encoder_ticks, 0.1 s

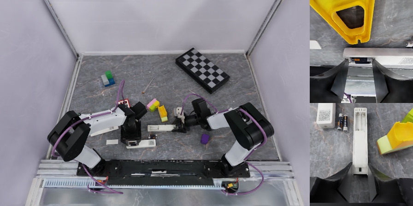R joints 27 97 27 20 -54 -43, 212 -59 24, -2 90 -44, 100 2 0, 29. L joints -43 88 45 -49 0 -47, 128 149 31, -3 1 -100, 7 -100 -1, 47. Camera -161 7 953, 49 3 -87, 1 -100 -3
2353,3149,2359,2276,1432,1561,29,1563,3044,2560,1489,2050,1517,47

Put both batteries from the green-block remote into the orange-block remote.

2356,3147,2360,2266,1436,1567,18,1571,3052,2570,1499,2047,1514,47
